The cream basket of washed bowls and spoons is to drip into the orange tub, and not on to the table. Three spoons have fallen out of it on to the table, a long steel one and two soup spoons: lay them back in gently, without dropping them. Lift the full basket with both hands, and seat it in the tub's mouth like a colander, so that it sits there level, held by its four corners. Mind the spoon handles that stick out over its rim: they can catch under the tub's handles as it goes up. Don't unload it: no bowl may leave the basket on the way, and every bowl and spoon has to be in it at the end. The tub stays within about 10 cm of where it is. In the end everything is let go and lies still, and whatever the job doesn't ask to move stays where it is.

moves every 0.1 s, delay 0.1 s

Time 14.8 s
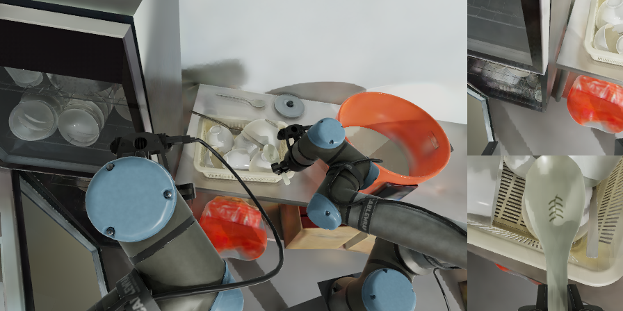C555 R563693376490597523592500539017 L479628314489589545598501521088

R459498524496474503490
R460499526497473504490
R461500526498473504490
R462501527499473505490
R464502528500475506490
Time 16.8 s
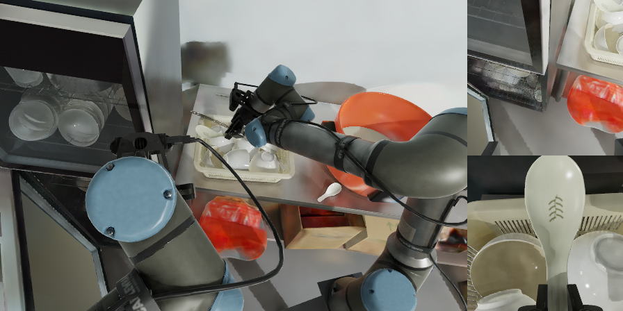C555 R520697412453588496504507600017 L479628314489589545598501521088

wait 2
R500507500
R500513500
R500517500
R501517500
R501517501
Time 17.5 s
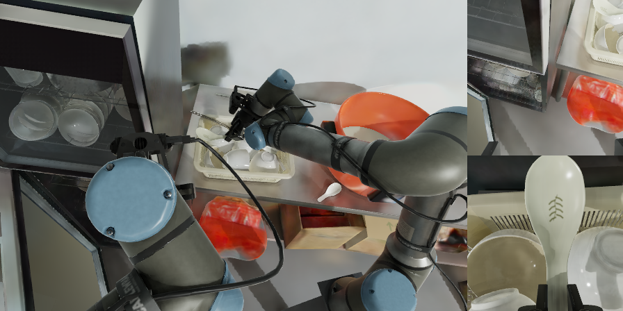C555 R520701412453588496504507600017 L479628314489589545598501521088

R501517501
R500511501
R500509500
R500509500
R500510500
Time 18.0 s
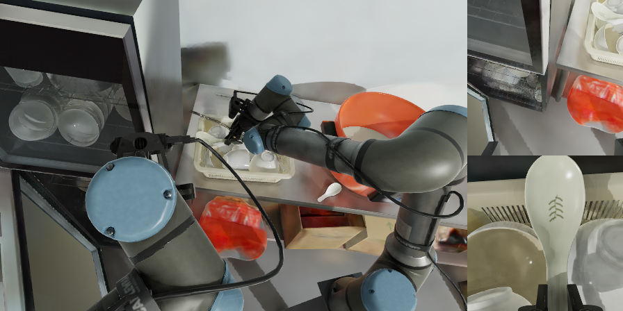C555 R520707412453588496504507600017 L479628314489589545598501521088

R500509500
R500504500500500500514
R500502499500500500513
R500500499500500500513
hold
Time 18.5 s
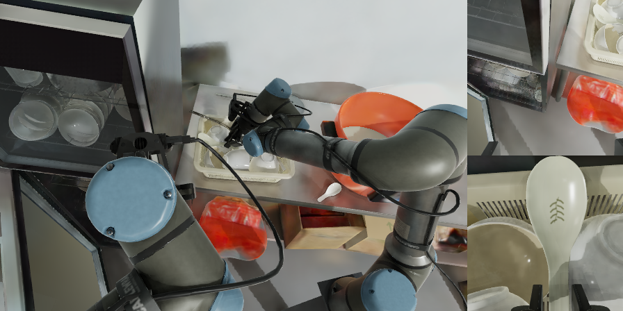C555 R520709412453588496504507600028 L479628314489589545598501521088

R501493500
R501487500
R502483500
R501482501
R502482501
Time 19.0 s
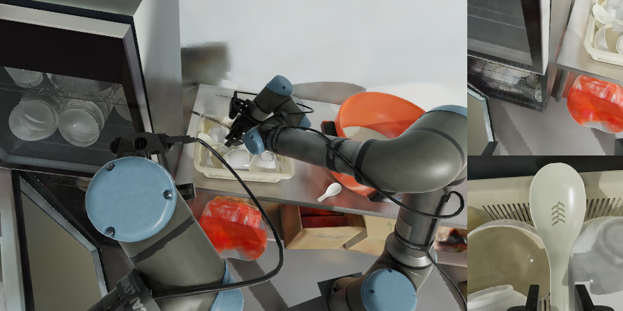C555 R521706412453588496504507600030 L479628314489589545598501521088

R502482501
R502482501
R502482501
R502481501
R502482500
